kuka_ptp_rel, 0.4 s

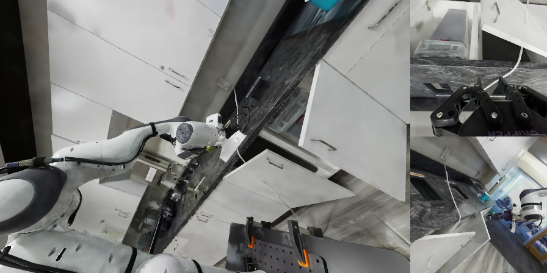R joints 15 2 -14 -143 89 162 -114, 546 0 120, 55 30 -78, -49 87 -1, 40. Camera 132 -454 406, 57 79 -21, 24 -40 -89

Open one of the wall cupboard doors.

PTP_REL {A1 -1.00, A2 -3.29, A3 -0.73, A4 5.94, A5 -5.27, A6 -3.92, A7 6.11}
